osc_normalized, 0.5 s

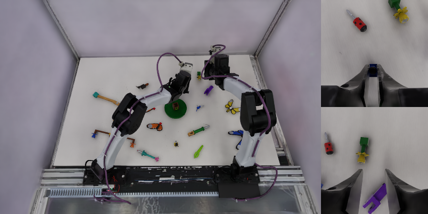R 529 -227 105, 81 10 -58, 10 -99 -3, 36. L 482 -96 61, 78 -33 -54, -36 -93 6, 11. Camera -150 17 968, 48 2 -88, -1 -100 -3

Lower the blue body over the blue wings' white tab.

[-0.351, 0.183, 0.095, 0.067, -0.199, 0.274, 0.17, -0.105, 0.028, 0.090, -0.220, 0.162, -0.213, 1.00]
